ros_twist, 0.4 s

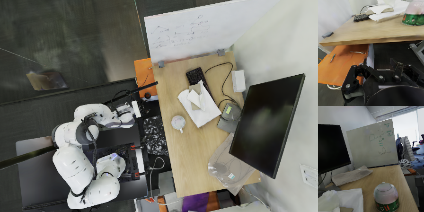R 311 426 -33, 84 18 -52, 12 -98 -16, 88. Camera 401 348 1142, 0 4 -100, 99 -17 -1

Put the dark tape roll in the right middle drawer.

twist: {linear: {x: -0.059, y: 0.102, z: -0.082}, angular: {x: -0.16, y: -0.11, z: 0.57}}
gripper: {position: 0.088}
